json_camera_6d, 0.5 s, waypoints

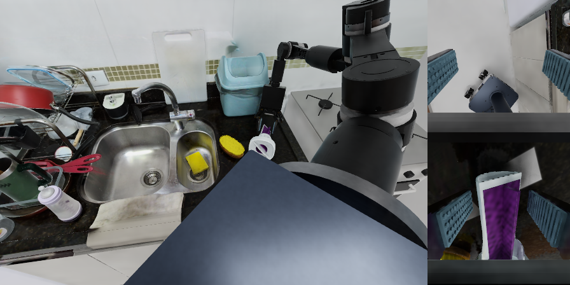R 250 -60 968, -6 88 47, 94 22 -28, 59. L -550 376 56, -22 49 84, 2 -86 51, 84. Base. Head -50 48. Camera 712, -1 -67 -74
{"right": {"position": [0.250, -0.060, 0.968], "rotation": [0.345, -0.418, 0.840, 0.936, 0.215, -0.278], "gripper": 0.059}, "left": {"position": [-0.550, 0.376, 0.056], "rotation": [-0.975, -0.126, -0.183, 0.016, -0.862, 0.507], "gripper": 0.084}, "base": [0.000, 0.000, 0.000], "head": [-0.871, 0.835]}

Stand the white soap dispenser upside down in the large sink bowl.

{"right": {"position": [0.251, -0.063, 0.966], "rotation": [0.345, -0.419, 0.840, 0.936, 0.217, -0.276], "gripper": 0.000}, "left": {"position": [-0.550, 0.376, 0.056], "rotation": [-0.975, -0.125, -0.183, 0.015, -0.862, 0.507], "gripper": 0.084}, "base": [0.000, 0.000, -0.007], "head": [-0.871, 0.835]}
